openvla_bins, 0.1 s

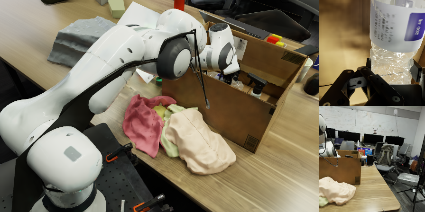R 343 -89 1203, 36 61 71, 59 -74 33, 64. Camera 845, 0 -70 -71

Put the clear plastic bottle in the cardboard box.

128 128 128 128 128 128 70
